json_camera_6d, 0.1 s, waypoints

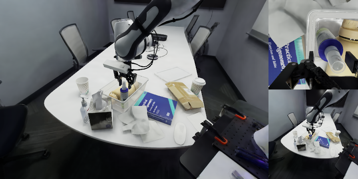R -54 -21 767, -2 81 58, -86 -30 40, 61. Camera 597, 4 -81 -58
{"arm": {"position": [-0.054, -0.021, 0.767], "rotation": [-0.504, 0.496, -0.708, -0.864, -0.305, 0.401], "gripper": 0.061}}

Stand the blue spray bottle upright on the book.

{"arm": {"position": [-0.059, -0.020, 0.770], "rotation": [-0.512, 0.482, -0.711, -0.858, -0.332, 0.392], "gripper": 0.060}}
